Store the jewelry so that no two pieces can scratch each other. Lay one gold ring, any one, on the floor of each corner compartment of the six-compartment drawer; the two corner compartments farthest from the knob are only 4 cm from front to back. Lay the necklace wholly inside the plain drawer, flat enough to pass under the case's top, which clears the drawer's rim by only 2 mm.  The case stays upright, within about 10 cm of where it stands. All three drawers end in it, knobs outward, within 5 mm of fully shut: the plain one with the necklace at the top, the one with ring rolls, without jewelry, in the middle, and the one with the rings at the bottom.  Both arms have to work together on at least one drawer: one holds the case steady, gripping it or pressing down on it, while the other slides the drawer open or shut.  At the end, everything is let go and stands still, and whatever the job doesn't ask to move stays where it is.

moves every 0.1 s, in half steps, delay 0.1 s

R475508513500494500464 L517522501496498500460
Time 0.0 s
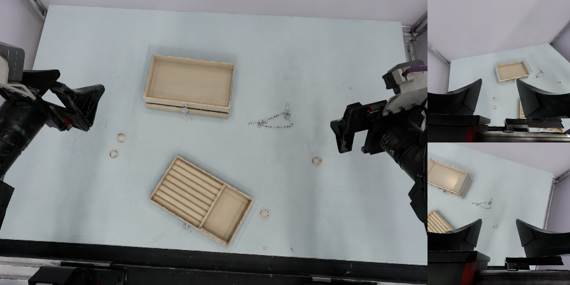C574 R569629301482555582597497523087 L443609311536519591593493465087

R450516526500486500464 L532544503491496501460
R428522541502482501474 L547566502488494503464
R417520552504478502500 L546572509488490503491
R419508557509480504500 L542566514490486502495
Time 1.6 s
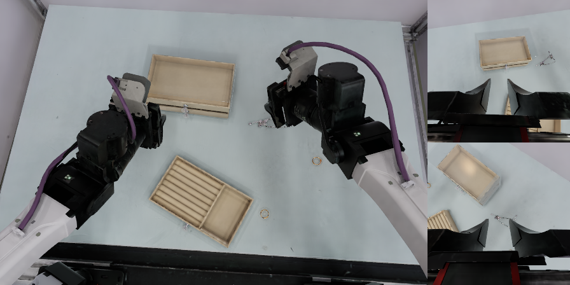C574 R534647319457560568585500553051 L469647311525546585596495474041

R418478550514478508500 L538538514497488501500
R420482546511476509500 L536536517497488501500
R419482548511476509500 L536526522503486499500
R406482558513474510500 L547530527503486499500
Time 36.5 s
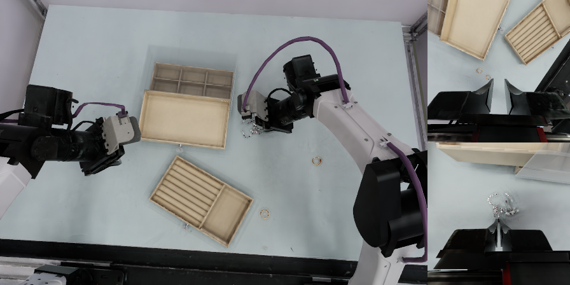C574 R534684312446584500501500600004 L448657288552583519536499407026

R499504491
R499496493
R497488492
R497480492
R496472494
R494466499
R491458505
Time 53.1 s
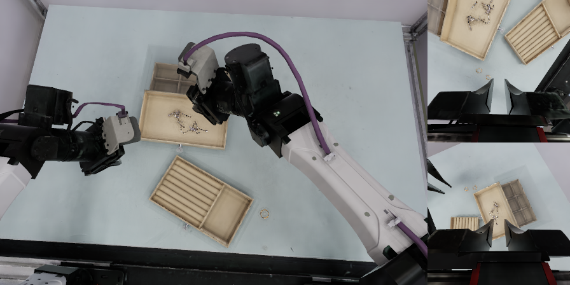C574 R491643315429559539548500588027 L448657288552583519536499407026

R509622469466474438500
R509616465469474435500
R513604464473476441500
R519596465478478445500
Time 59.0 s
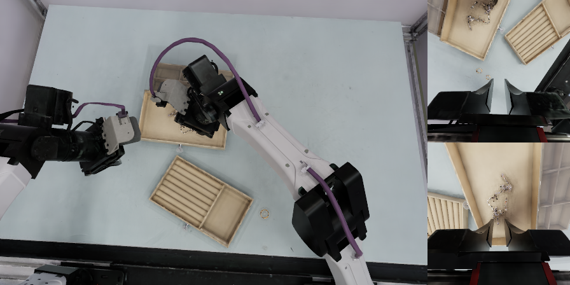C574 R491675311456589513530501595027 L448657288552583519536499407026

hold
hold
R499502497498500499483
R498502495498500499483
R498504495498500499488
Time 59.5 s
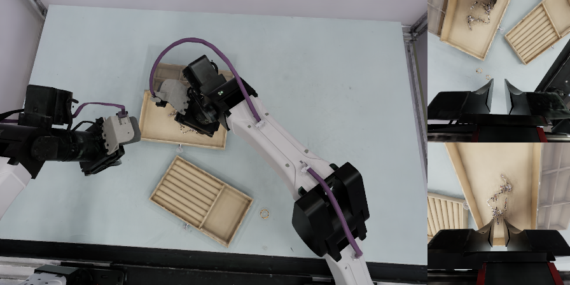C574 R491675311456589513530501595016 L448657288552583519536499407026

R498504495
R498506495
R500510496
R501510498
R501508498
R501506498
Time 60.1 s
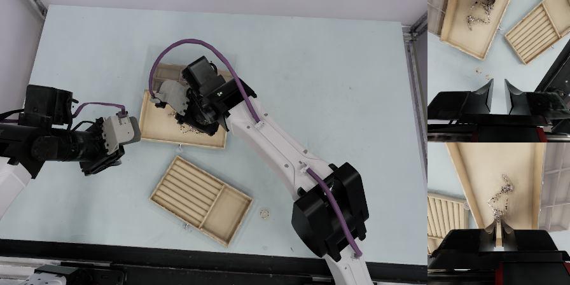C574 R491675311456589513530501595009 L448657288552583519536499407026

R501506498
R501506498
R501506498
R501506498
R501504498
hold
R507496494
R513490490497502497500
R523490486496504494500
R533492479496508490500
R533492479496508490500
R541492476493510486500
R540492478493508486500
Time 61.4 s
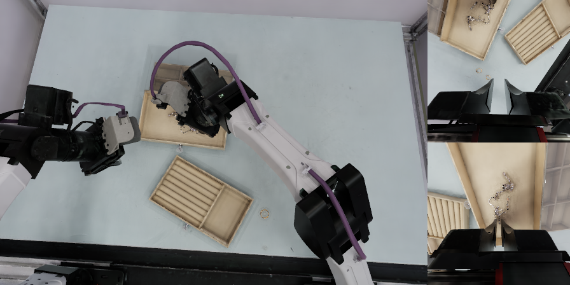C574 R492676310456589513532502595009 L448657288552583519536499407026

R543494475492508483500
R542494477494508484500
R543494475493508482500
R546496474493508482500
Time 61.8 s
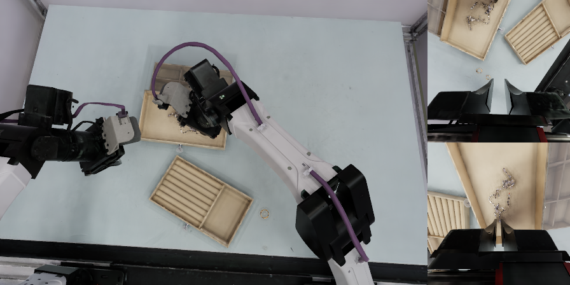C574 R493676309458590513533502594009 L448657288552583519536499407026

R548496473491506481500
R548496473491506481500
R543496475492506483500
R542494479494506484500
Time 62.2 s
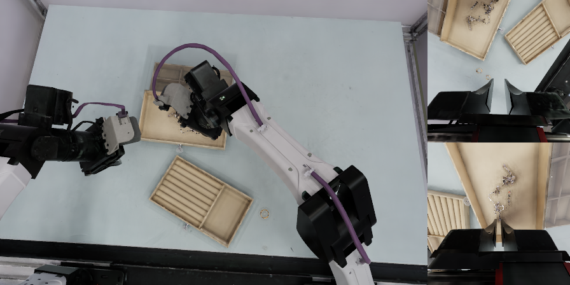C574 R494676308460591513534501594009 L448657288552583519536499407026

R540494478494504484500
R539494480493504486500
R536494481493504486500
R534494482495504487500
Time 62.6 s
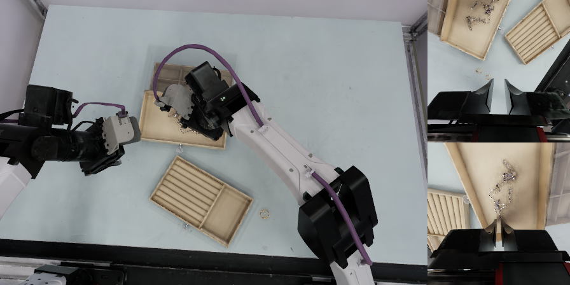C574 R495676307462592513535501594009 L448657288552583519536499407026

R526494485494502489500
R525494487495502491500
R522492490496502494500
R512492492
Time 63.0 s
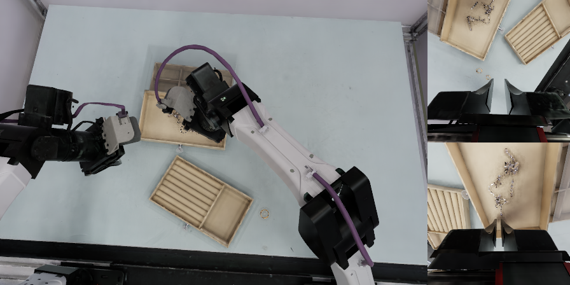C574 R498676305466594511536502593009 L448657288552583519536499407026

R503492497
R497490501
R494490504
R494490504
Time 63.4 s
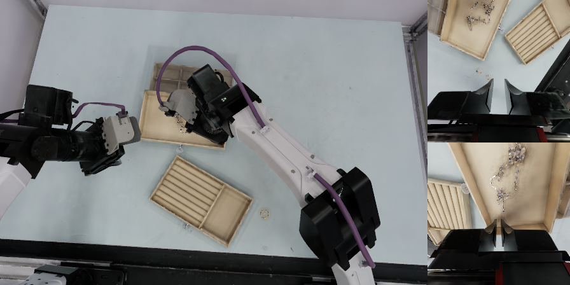C574 R500677304468594510536503593009 L448657288552583519536499407026

R493490506
R493490506
R492490508
R492490508
R492490508
R492490508
R492490508
R493492506
R493492506
R493492506
R495494507
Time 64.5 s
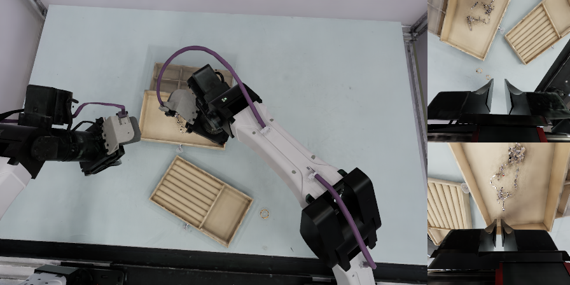C574 R499676304468594510536502593009 L448657288552583519536499407026

R496498505
R497498503
hold
R485494509507498503500
R474488515513498505500
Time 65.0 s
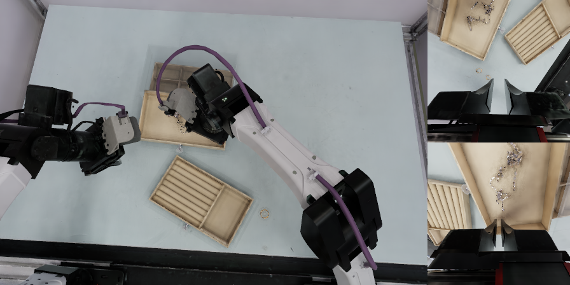C574 R499675305467594511536502593009 L448657288552583519536499407026

R465488520517498507515
R468490523517498507515
R468492519517498505511
R477494512513498501500
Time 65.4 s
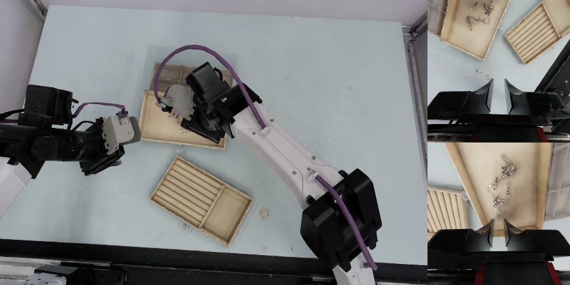C574 R496674308463591517535497593024 L448657288552583519536499407026

R480500511511500500500
R485504509510500498500
R485506511510500498500
R485514509508500497500
